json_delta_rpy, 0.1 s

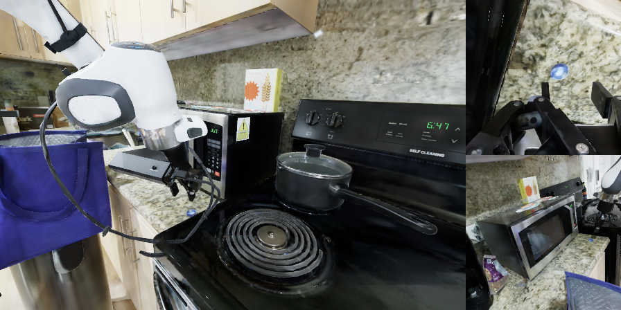R 564 -68 82, 32 15 -94, -39 92 2, 48. Camera 325 -461 329, 70 65 -29, 69 -72 5

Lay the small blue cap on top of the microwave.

{"arm": {"position": {"x": 0.2, "y": 0.2, "z": -0.6}}}
